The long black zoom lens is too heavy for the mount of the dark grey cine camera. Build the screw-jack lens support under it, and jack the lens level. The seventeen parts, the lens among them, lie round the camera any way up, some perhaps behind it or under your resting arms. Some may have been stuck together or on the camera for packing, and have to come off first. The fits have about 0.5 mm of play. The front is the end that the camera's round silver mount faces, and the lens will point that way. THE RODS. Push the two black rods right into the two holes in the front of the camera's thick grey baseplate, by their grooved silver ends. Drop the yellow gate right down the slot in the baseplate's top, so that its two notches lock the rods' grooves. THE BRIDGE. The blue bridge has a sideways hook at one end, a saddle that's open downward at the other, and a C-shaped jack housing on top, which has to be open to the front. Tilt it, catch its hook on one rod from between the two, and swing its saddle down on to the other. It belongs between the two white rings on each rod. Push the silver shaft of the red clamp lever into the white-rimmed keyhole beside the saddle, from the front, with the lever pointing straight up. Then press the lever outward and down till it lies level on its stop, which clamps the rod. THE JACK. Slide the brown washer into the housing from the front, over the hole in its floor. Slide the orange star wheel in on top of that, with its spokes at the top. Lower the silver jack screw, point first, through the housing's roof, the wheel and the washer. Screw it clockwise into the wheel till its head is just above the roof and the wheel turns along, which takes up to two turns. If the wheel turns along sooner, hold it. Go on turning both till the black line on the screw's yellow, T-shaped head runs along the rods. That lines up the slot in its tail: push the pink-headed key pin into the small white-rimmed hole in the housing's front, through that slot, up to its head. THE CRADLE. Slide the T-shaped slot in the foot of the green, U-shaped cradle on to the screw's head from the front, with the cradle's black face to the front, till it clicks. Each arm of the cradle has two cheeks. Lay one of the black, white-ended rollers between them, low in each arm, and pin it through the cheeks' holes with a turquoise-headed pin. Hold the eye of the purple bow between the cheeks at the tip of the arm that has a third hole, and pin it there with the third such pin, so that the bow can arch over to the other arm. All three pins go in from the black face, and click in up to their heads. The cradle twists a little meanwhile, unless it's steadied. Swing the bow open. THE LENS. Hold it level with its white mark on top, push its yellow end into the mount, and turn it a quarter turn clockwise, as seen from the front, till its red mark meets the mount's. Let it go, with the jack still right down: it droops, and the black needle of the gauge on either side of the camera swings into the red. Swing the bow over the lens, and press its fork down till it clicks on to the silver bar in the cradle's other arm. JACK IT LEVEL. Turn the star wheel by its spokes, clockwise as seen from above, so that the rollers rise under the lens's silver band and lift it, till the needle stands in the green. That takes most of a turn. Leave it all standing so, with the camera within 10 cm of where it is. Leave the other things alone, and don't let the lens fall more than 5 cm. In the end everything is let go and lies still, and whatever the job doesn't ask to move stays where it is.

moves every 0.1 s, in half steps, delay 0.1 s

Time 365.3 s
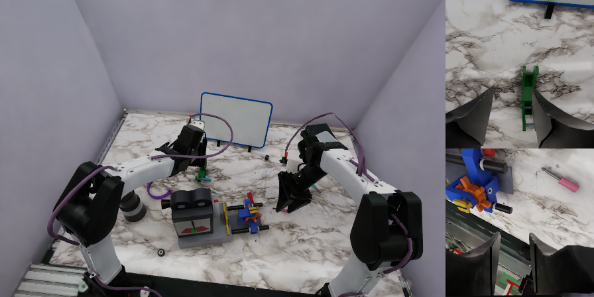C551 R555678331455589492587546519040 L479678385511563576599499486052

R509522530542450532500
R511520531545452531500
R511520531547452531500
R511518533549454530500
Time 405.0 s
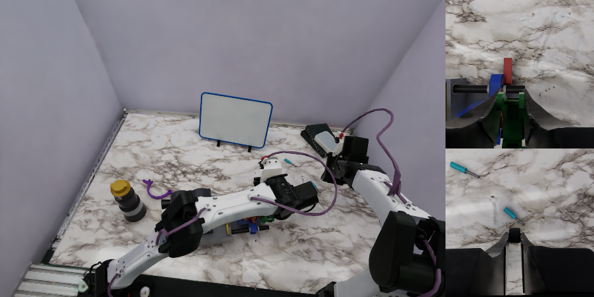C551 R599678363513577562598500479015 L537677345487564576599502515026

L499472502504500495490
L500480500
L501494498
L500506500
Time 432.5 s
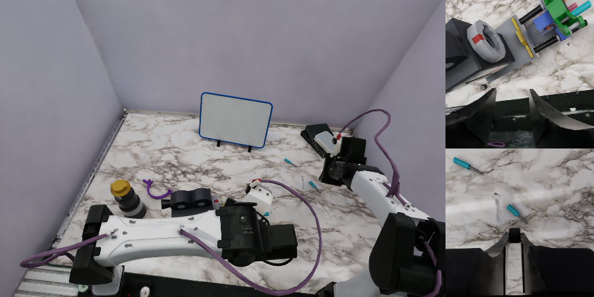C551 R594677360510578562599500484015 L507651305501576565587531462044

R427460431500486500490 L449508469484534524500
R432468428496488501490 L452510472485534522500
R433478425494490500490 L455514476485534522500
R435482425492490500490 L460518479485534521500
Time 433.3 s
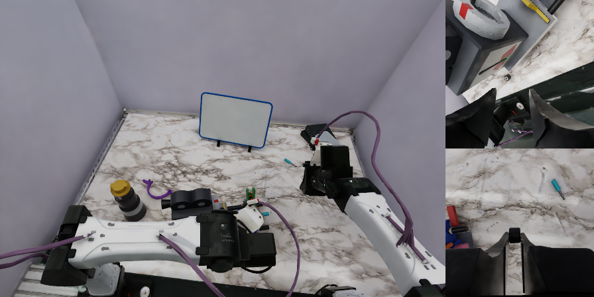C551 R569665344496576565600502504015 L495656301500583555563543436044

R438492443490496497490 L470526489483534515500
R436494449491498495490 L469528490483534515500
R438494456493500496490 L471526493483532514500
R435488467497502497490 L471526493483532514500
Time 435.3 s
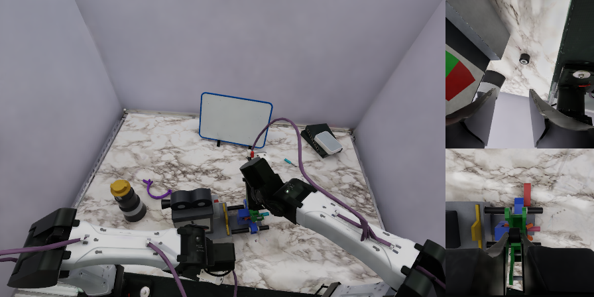C551 R528667335489579561599501517015 L469681298483595528467521408044

R500494508 L459536489479540521500
R501496504 L466532489480534517500
R499496504 L476522490484524510500
R497494501 L480518490487520508500
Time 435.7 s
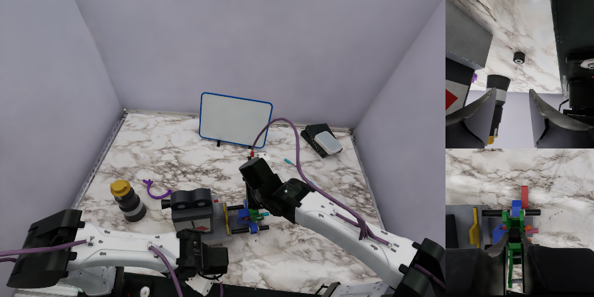C551 R528667336491578562599499515015 L464686298477594525450510414044

R497494501 L480516490487516508500
R498496499 L476518488486516510500
L472520489486516510500
L470520489486516512500
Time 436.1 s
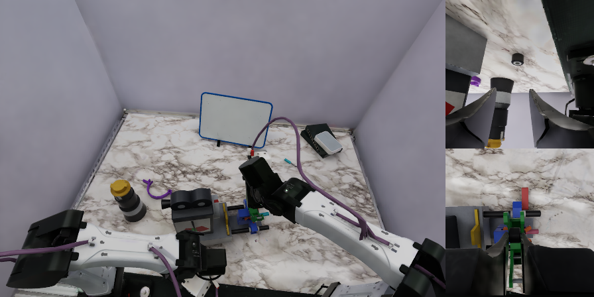C551 R528666336491577563599499515015 L463687298476594524444506418044

L473520487488516511500
L478514489489512507500
L483512488490506505500
L485508489492504504500
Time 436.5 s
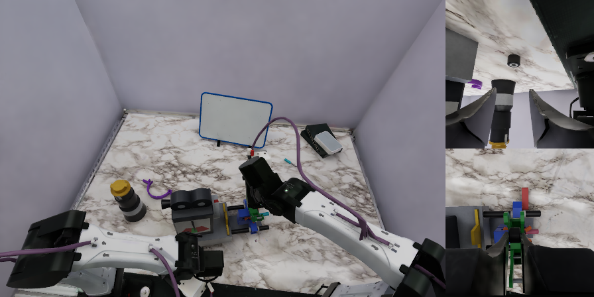C551 R528666336491577563599499515015 L461689298474594523439502421044

L485506489492502504500
L485506487492502504500
L485506489492500504500
L487506489495500503500
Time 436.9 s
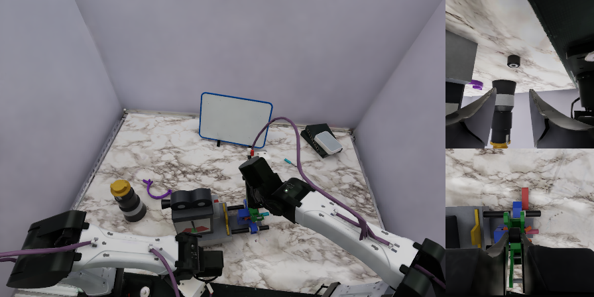C551 R528666336491577563599499515015 L461689298473594522438501421044

L490502493
L495500496
hold
hold
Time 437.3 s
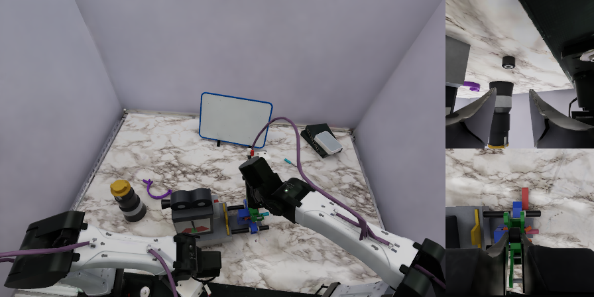C551 R528666336491577563599499515015 L460690297473594521439500421044

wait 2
R501504498499498502490
R503508499499496502490
R503510497499494502490
R503514497499492502490
R503514497499494502490
R505510497
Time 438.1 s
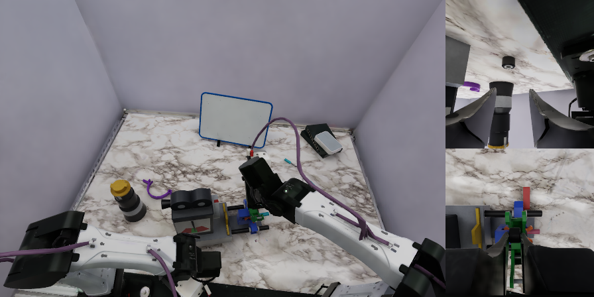C551 R528668336489578562598500517015 L460690297473594521438500421044

R503504497
R504504499
R505504497
R504504499
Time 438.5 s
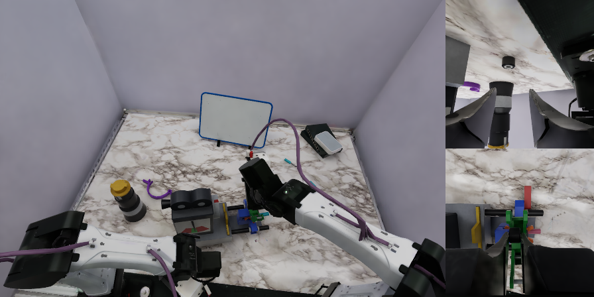C551 R527668335488578562598501519015 L460690297473594521438500421044

hold
hold
hold
hold
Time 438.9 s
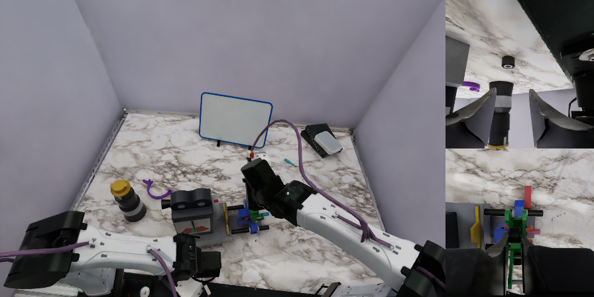C551 R528668335487577562598501519015 L460690297473594521438500421044

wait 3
R502500501501502498490
R504500501
R506500502501506498490
R506500502
R506500502
R506500502
R506500502
R506500502
R504500501
hold
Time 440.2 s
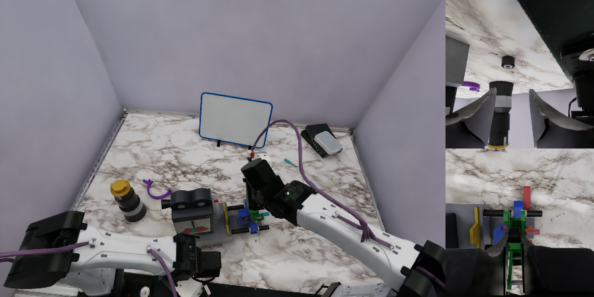C551 R528668336488577563598501518015 L460690297473594521438500421044

hold
hold
hold
hold
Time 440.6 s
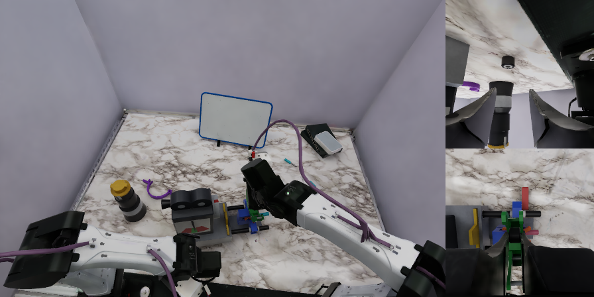C551 R529668336489577563599500517015 L460690297473594521438500421044

hold
hold
hold
hold
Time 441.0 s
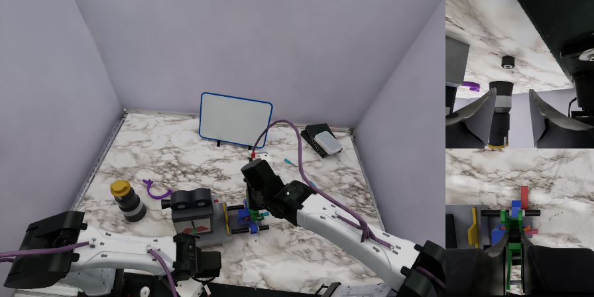C551 R529668335490577562599500517015 L460690297473594521438500421044

hold
R495500503
R495500503
R493500502
R495500503
R495498503
R497496503
R497496503
R497498503
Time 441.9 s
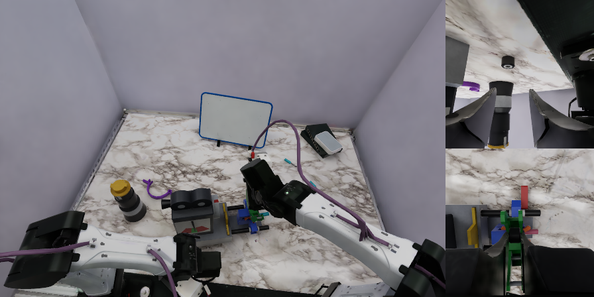C551 R529668336490578562599500517015 L460690297473594521438500421044

hold
hold
hold
hold
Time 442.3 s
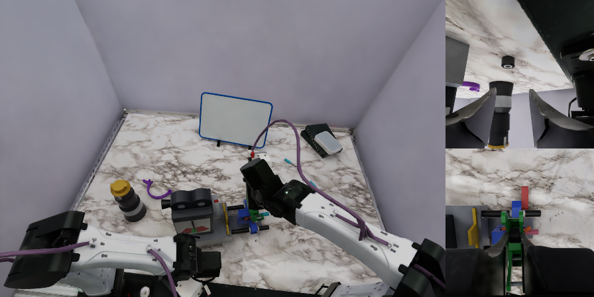C551 R529669336490578562599500516015 L460690297473594521438500421044

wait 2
R497500501
R497504503
R496506505
R498510508
R497514510
R497518510
R498522508
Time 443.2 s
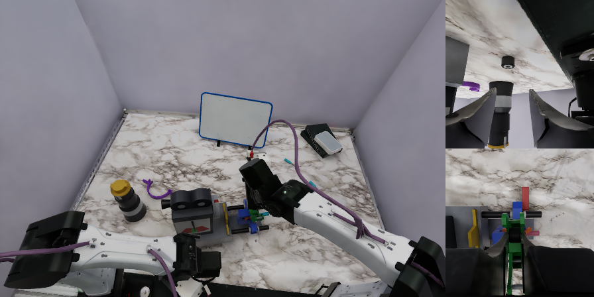C551 R528669337490578562599500516015 L460690297473594521438500421044

R499520504
R499524502
R497530501
R497530501
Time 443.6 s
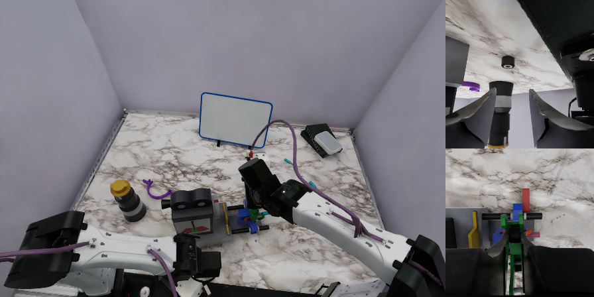C551 R528670337490577563599500516015 L460690297473594521438500421044

R500500500500500500490
R500500500
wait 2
R500504500
R500506500
R500508500
R500510500
R500510500
R500510500
R500510500
R500510500
R500510500
R500510500
R500508500
R501508498
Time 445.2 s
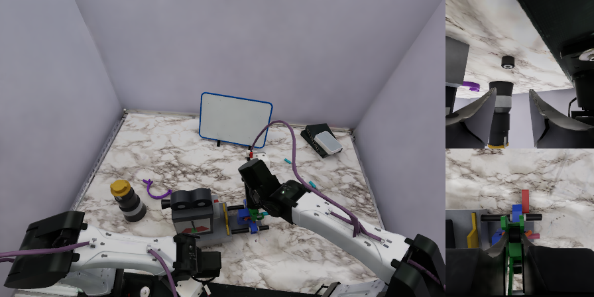C551 R528670338491577563599499515015 L460690297473594521438500421044

R499506497
R499506496
R499504496
R499504496
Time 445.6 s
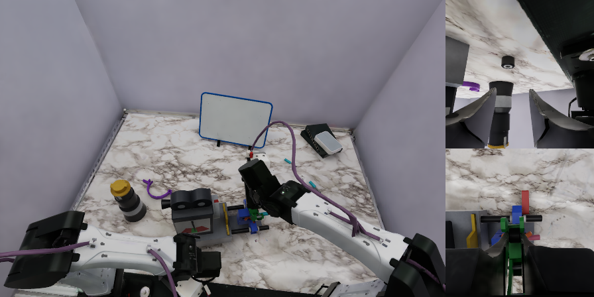C551 R528671338490577564599500515015 L460690297473594521438500421044

R499502496
R499502496
R499502496
R499502496
R501502496
R501502496
hold
R501502496
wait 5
L495516509
L492532518
L492532518
L490540520
